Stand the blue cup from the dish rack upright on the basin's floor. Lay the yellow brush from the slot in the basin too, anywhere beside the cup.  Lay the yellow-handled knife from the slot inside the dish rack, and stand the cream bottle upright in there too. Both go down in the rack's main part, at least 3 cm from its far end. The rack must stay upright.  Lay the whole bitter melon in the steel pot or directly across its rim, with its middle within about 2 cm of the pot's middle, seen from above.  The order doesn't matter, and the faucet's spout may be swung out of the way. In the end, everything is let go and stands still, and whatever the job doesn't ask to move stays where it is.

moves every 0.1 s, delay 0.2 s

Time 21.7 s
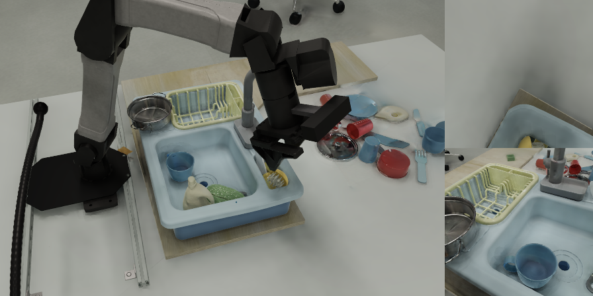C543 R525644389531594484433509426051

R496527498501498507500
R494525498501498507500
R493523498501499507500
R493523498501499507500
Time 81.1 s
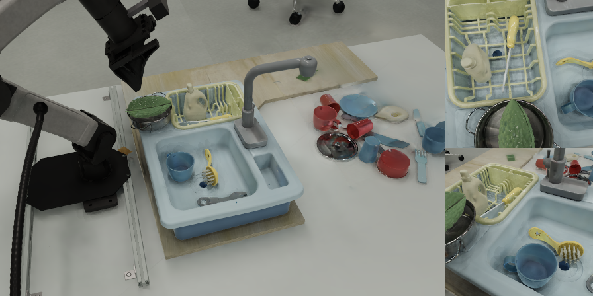C543 R454627431544590508520499402058

hold
hold
hold
hold
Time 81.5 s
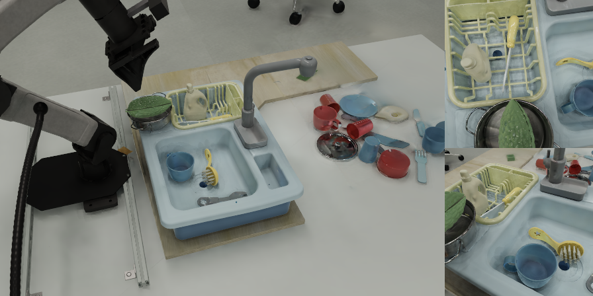C543 R454627431544590508520499402058

done
